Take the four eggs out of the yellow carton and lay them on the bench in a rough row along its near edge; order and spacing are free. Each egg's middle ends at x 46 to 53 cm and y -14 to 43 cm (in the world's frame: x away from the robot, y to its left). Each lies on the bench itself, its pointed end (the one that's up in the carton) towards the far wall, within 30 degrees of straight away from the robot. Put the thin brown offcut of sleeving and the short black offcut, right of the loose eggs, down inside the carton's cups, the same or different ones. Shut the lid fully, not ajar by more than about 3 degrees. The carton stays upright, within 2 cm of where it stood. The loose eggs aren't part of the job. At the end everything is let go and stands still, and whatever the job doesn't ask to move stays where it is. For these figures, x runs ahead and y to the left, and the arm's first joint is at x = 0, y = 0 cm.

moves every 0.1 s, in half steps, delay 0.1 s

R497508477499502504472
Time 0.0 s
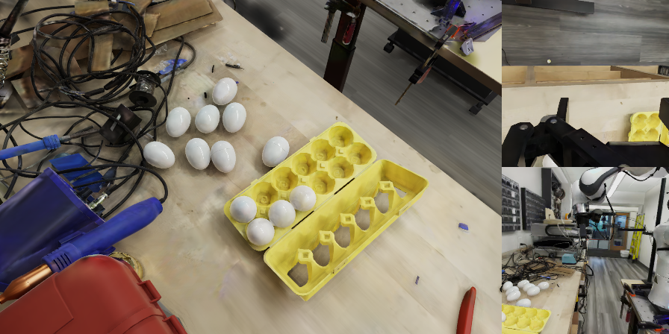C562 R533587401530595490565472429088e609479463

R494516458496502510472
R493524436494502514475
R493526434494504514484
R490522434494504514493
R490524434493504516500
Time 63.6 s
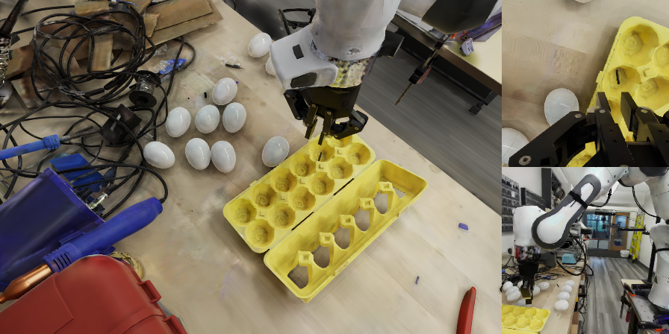C562 R525631335499600500583500444023e583501414

R445506538501524499500
R463502523500514500500
R463496523500514500500
R459498530500520500500
R437498544500524500500
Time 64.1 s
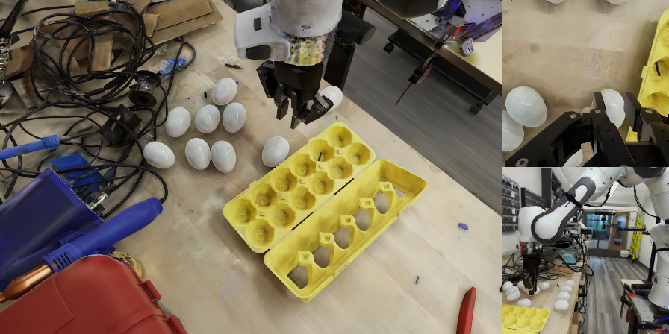C562 R513631343500600500572500430026e581501416

R461500526500514500500
R468500519500514500500
R459500527500522500500
R435500546500526500500
R459500527501514499500
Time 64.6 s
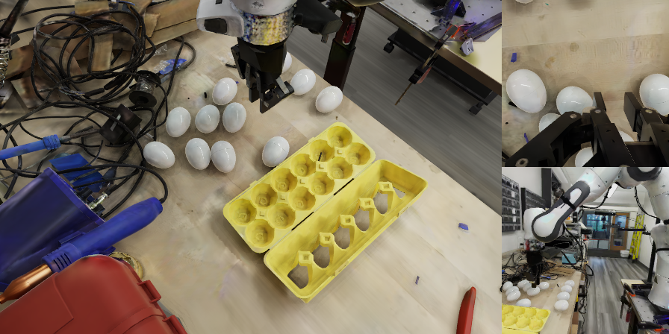C562 R500631352500600500557500418026e577502418

R468500519500514500500
R459498524500520500500
R435500546500524500500
R459500527501514499500
R468500519500514500500
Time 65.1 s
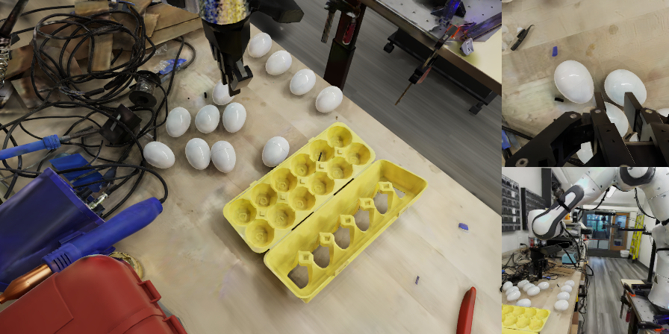C562 R488631361500600500542500409026e572504419

R459498524500520500500
R435500546500524500500
R458502529501514499500
R476516513500514500500
R480526509500516500500
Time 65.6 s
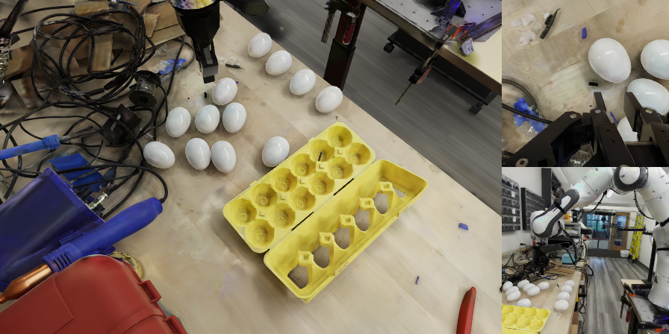C562 R477631368501600500527500404026e568507420

R469532520501516501500
R472526517500512500500
R487512504500506500500
R494512500500504500500
R497516500
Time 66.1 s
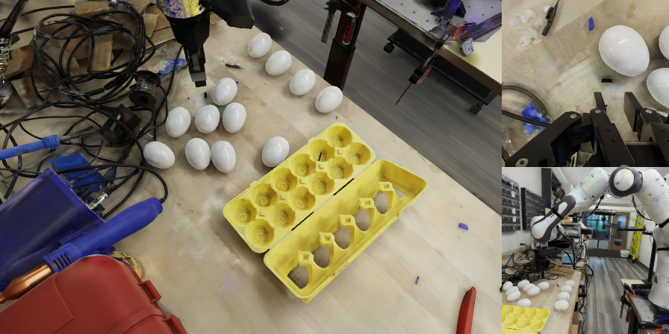C562 R473637371501600500517500402026e564512418

R499518499
R499516499499502501500
R500514497
R499514499500504500500
R499516499
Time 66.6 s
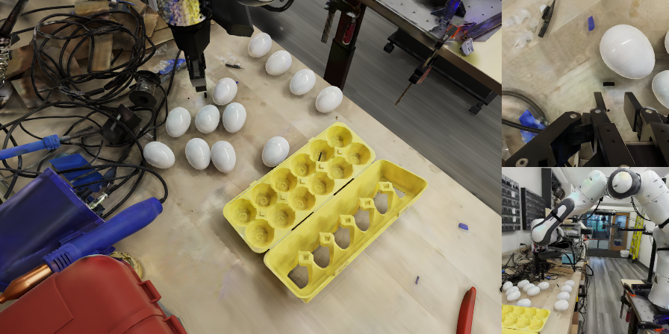C562 R473641371501600500516500401026e563514417

R499508499
hold
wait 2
R500512497
R501528499499498501500
R501534499
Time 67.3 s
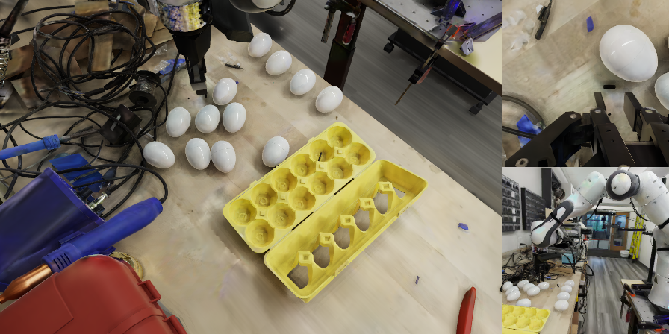C562 R473644371501600500515500401026e563515416

R500528500
R499512499
R497510497
R497510500
R499510499
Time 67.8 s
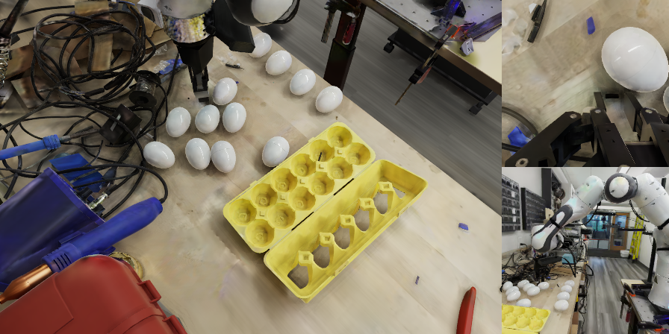C562 R473649371500600500515500401026e562517415

R499504499500498500474
R499502499500498500474
R499502501500500500477
R500502500500500500486
R500502500500500500488
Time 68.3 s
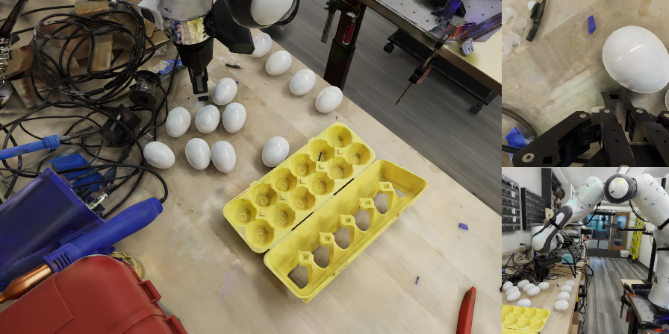C562 R473649371500600500516500401012e561518415

R500502500500500500488
R500490500500500500488
R500476500
R500454500
R503440503
R504448504
R503462503
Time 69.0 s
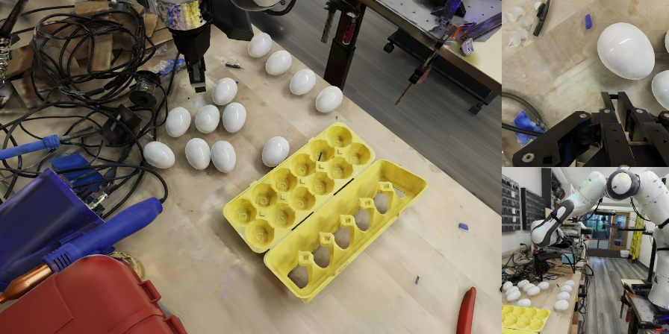C562 R472641370500600499516499401012e563514417

R500484503
R500492503
R500498503
hold
hold
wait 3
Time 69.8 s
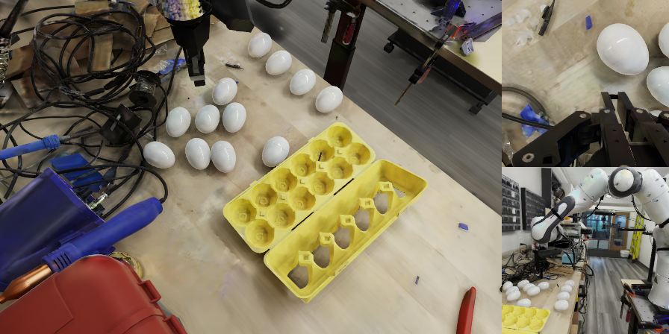C562 R472638371500600500516500401012e565512418

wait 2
R510480496501496499490
R518460493500492500490
R544464481500480500490
R562484477500472500490
R552504479500478500490
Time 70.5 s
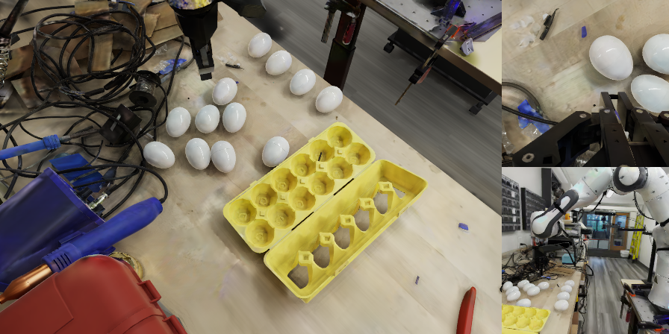C562 R478631368500600500526500403012e568507419

R545502477499478501490
R549498479500472500490
R552498476499476501490
R555500473499476501490
R556500477500472500490
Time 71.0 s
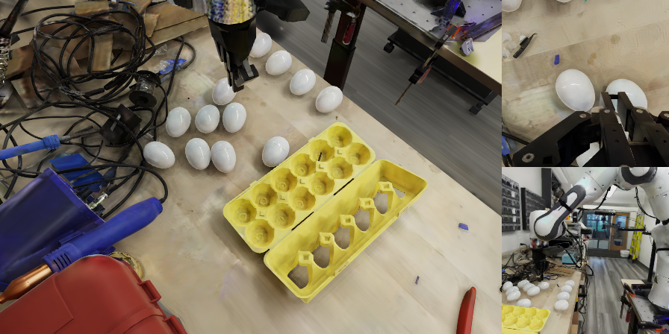C562 R492631361500600501547501412012e574502419

R551500477500476500490
R551498474499476501490
R554500477497472500490
R551500477497476500490
R554498474500476500490
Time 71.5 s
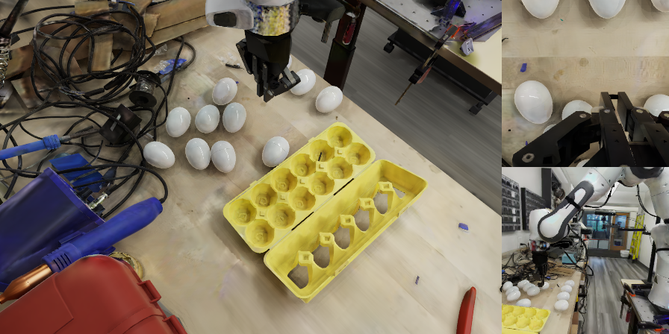C562 R506631355500600500567500426012e579499420

R554500474500472500490
R552500476500476500490
R552498476499476501490
R555498476499472501490
R552498476497476500490
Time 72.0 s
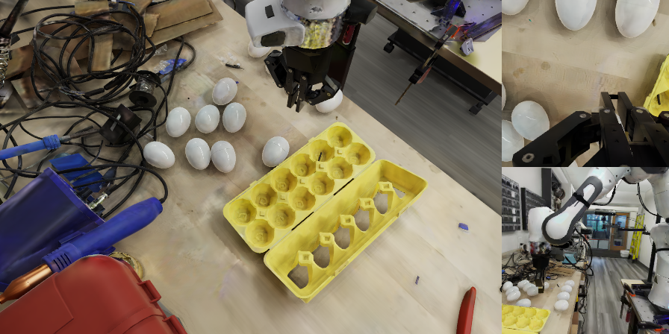C562 R520631349500600501582501443012e584496420

R552498476499476499490
R552500476500470500490
R551500474500476500490
R548512477499480501490
R537524483499480501490
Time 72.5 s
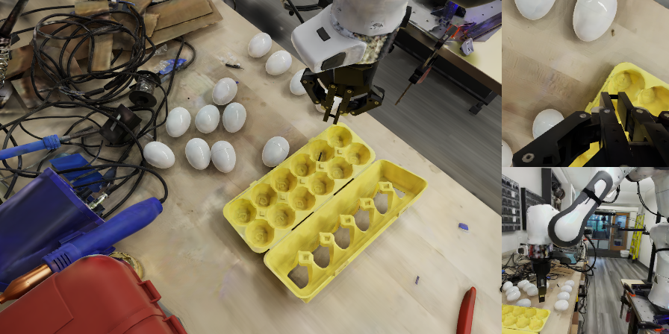C562 R535631342500600501593500464012e588495420

R537528483500482500490
R520530486499490499490
R500528494
R496530499
R503522494
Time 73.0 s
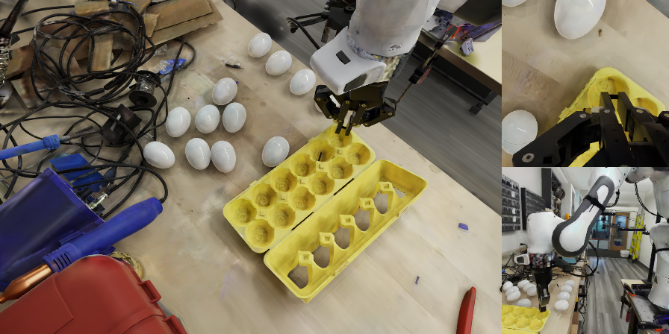C562 R540638340500600501596500473012e587497417

R504512493
R499512496
R497518497
R499514496
R499508496
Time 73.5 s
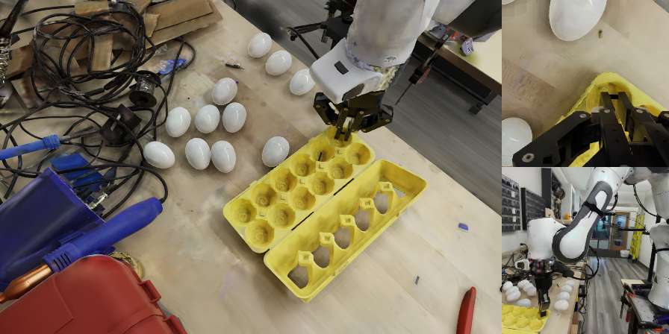C562 R540642340500600500596500474012e586499415

R499508496
R500510497
R499510496
R499506496500500500514
R499502496500500500506
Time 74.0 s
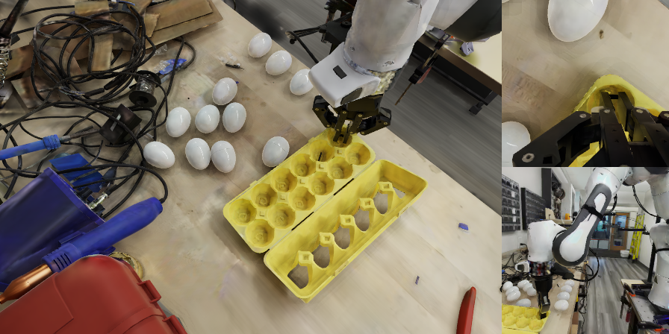C562 R540643340500600500596500474012e586500414

R500502497500500500506
hold
hold
hold
hold
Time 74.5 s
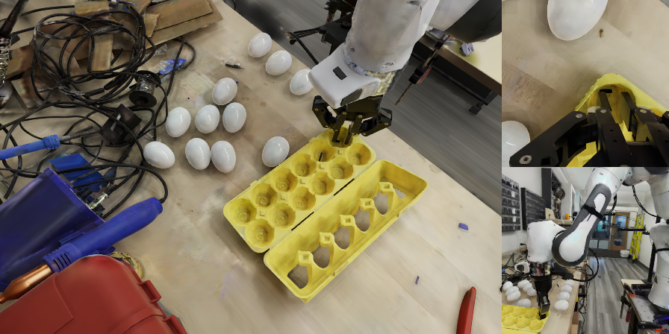C562 R540644340500600500596500474018e586499414

R500480500501498501500
R500458500501496501500
R507426499507490504508
R513414499511486506508
R525440491517478508506
R532472484518474510500
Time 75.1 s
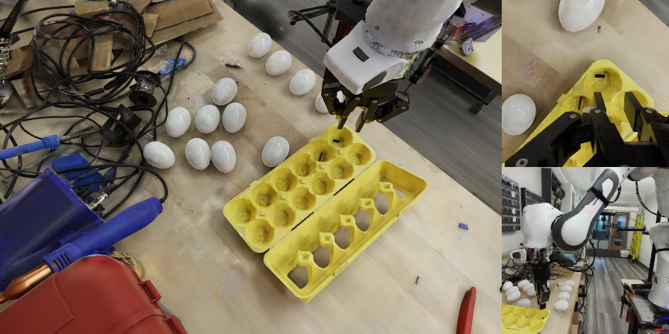C562 R542630338496600506598505483026e591495418

R537500480520472511500
R535500479520472511500
R534496480521472513500
R535496479521472513500
R535498479520474511500
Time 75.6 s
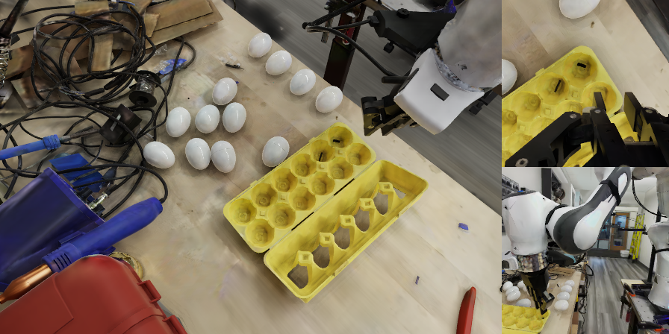C562 R552628333483596521598515511026e596497413

R535498479520474511500
R532498479520472511500
R531500480518474510500
R520502486513484507500
R510502490509486506500
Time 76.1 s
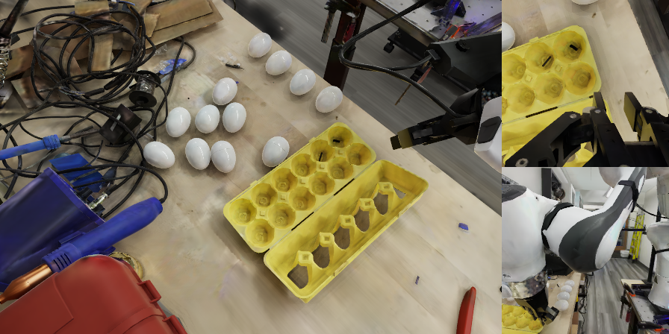C562 R561628328468590531591520537026e602501406

R508504489509486506500
R514506489511486506500
R513506490510490504500
R504506493506492503500
R500508494506492503500
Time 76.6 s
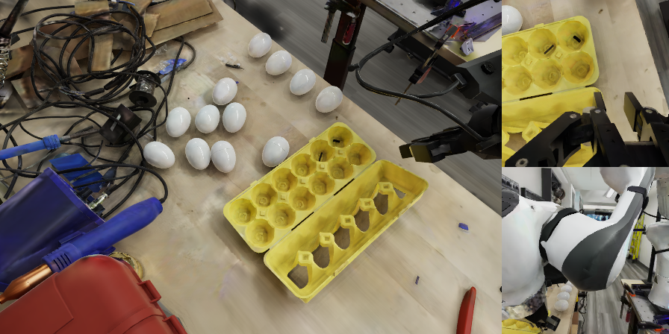C562 R564629325460585533585521548026e604505402

R501512493506492503500
R503512491506494503500
R501504496
hold
hold
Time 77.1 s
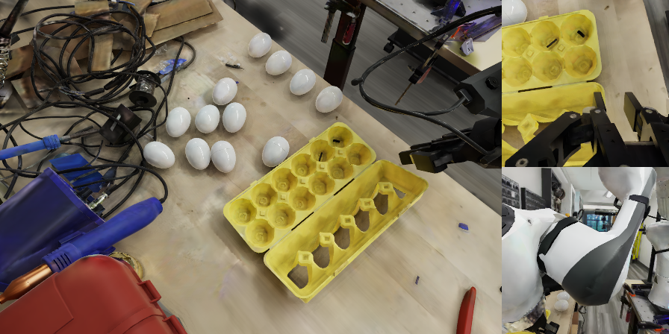C562 R564631324457583534582521553026e605508399

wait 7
R501512493
R501522487
R500524486
R499520487
R499512487
R499512487
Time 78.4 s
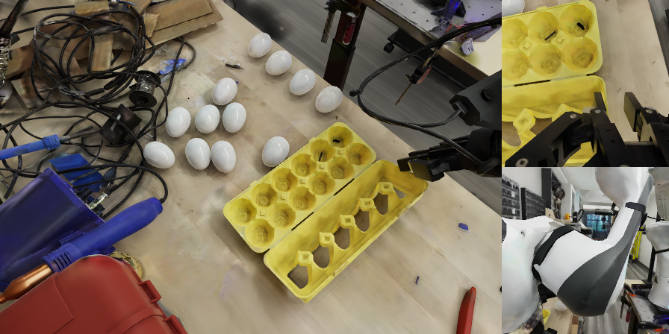C562 R565635322457583535582521553026e604511397

R500516489
R501514490
R500512492
R500510492
R500508494
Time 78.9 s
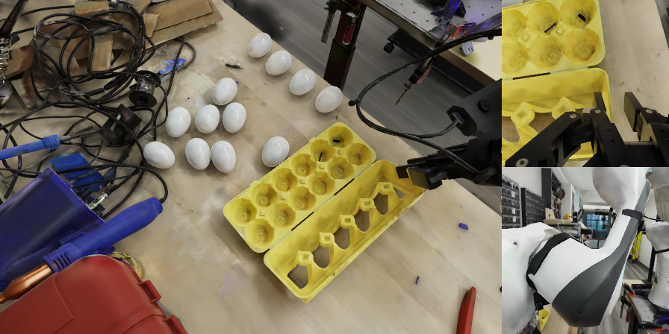C562 R565638320457583535582520553026e604513395

R500506494
R499504496500500500474
R499504496500500500474
R500504497500500500476
R500502497500500500486
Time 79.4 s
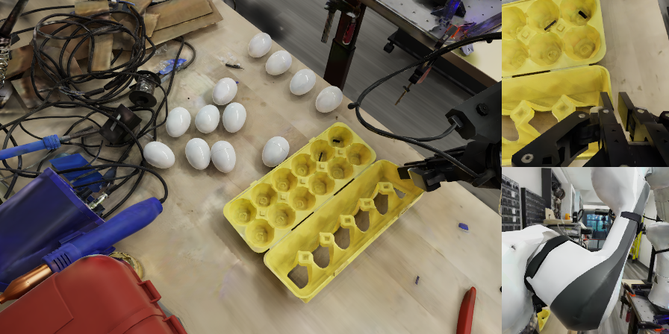C562 R565639320457583535582520553009e604514395

R500502497500500500495
hold
hold
R499496501491498494500
R499492501486498489497
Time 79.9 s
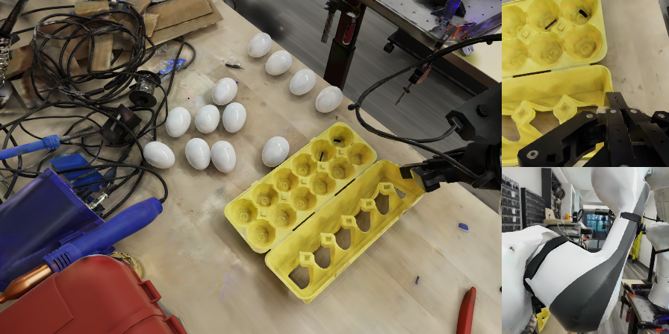C562 R565639319457584534582520553003e604513395

R496488507476500482497
R496484510472500478497
R497486511469498475497
R499484513470498476497
R499488513470500476497
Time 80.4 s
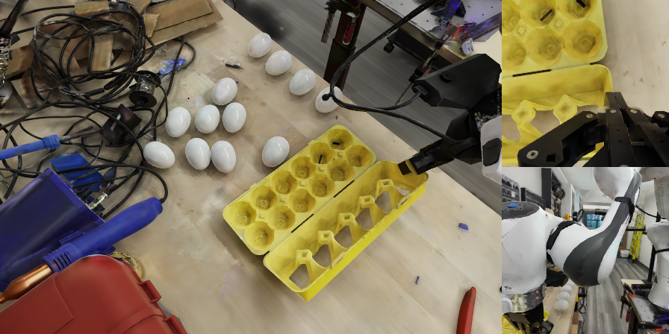C562 R563635320473595513585518549003e598503405

R499488513470498476497
R497488514472498475497
R497488514472498475497
R499488513469498475497
R499490516469498475497
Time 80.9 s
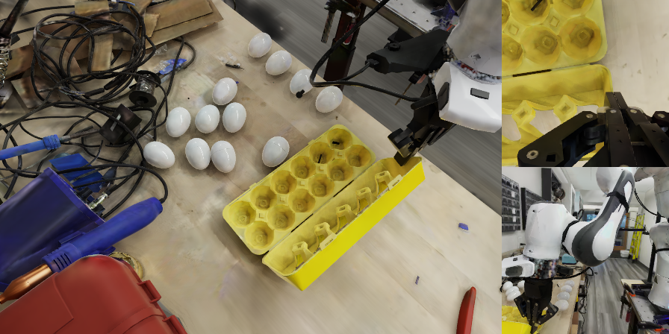C562 R561633322494599487588511545003e591496417

R497490517469498475497
R497490514472498475497
R496492513469498475497
R496494513469498475497
R493494513467498476497
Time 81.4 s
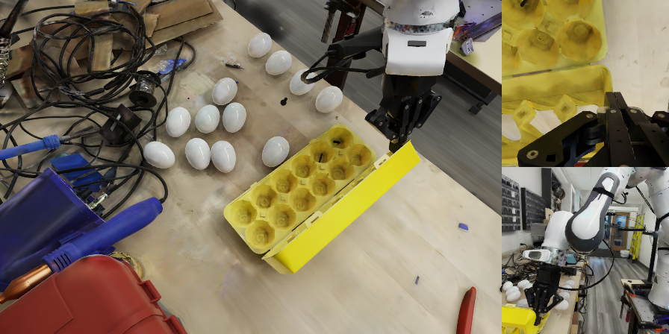C562 R559630326515591462590504544003e576496430

R494494511467500476497
R496496510467500476497
R496498513469498478497
R494498514469498478497
R496498513473498479497
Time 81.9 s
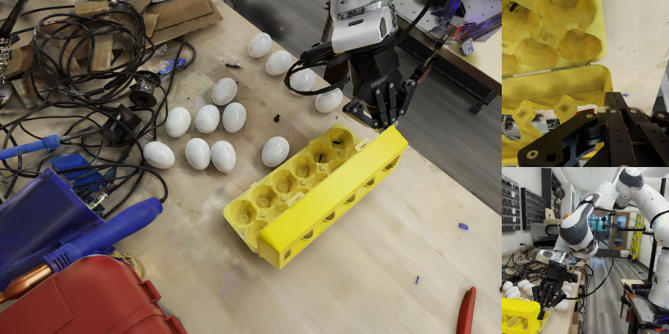C562 R557630329533572439590496544003e550511451

R497498509482498487497
R499498507484498487497
R499500504483500486497
R496500507479498485497
R492500511479498487497
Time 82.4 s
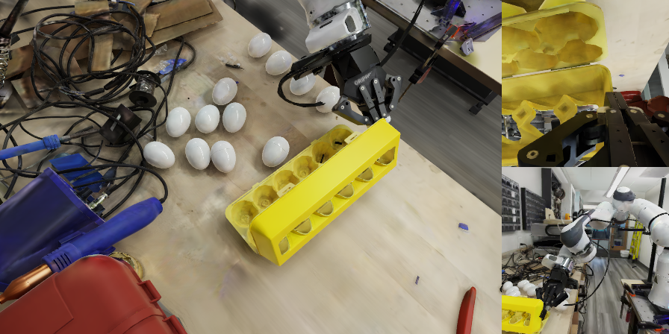C562 R555630331544551426588490546003e539529468

R494500509483498489497
R500498500491500494497
hold
R500496500
R501496501
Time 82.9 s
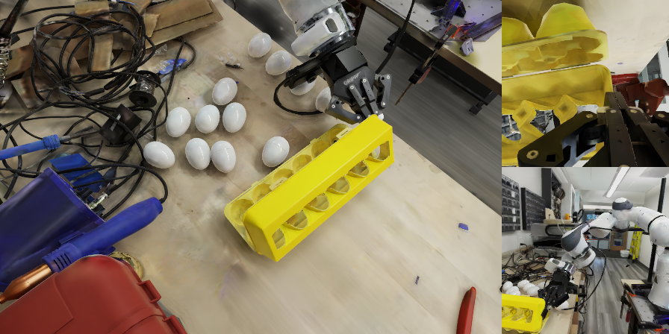C562 R554631332546544423588489546003e536539475

R501496501
R501496501
hold
hold
hold
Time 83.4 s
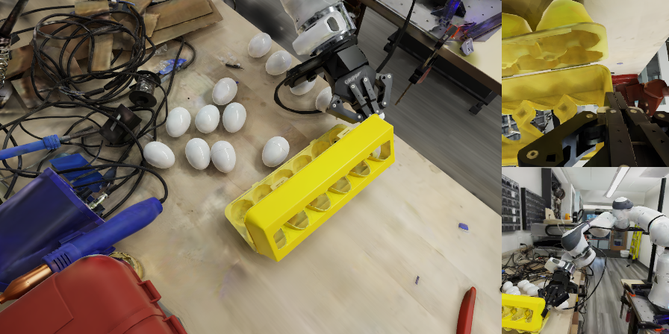C562 R555630332546544423588489547003e537538475

hold
R500500500500500500514
R500500500500500500513
R490494518500500500512
R480490537
R471478555
